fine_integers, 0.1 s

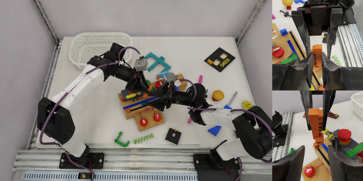R 228 -1 189, 16 99 4, 97 -15 -18, 48. L 242 11 245, -22 -92 -32, -97 18 16, 16. Camera -182 46 958, 50 1 -86, 1 -100 -1
22812,-122,18904,-13546,-9571,-12111,4789,24167,1052,24542,13488,-14516,7791,1555

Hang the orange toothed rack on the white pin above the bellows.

23781,116,20086,-13380,-9411,-12616,4762,24167,1052,24542,13488,-14516,7791,4
